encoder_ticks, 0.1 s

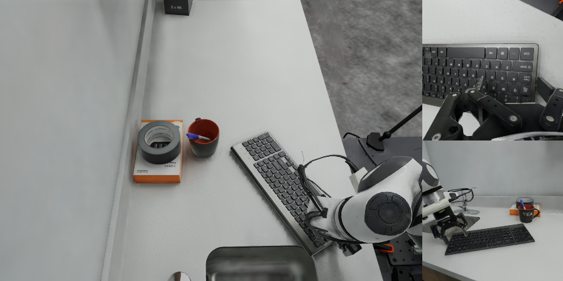R joints -10 -9 30 -154 -21 137 8, 366 73 25, -3 -33 -94, -48 83 -28, 83. Camera 665 405 865, -3 -59 -81, -100 5 0
1930,1949,2394,300,1813,3603,2135,83

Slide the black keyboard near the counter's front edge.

1946,1924,2388,317,1863,3534,2081,83
